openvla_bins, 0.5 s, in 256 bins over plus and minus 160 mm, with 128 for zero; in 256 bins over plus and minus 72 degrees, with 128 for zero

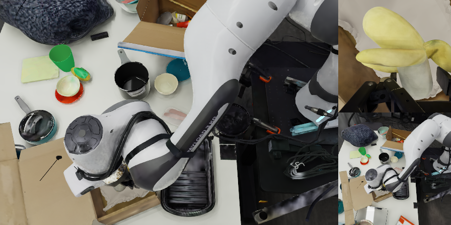R -131 194 785, 4 46 89, 98 16 -13, 59. Camera 854, -3 -46 -89

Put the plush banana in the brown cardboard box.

130 102 81 130 128 125 167
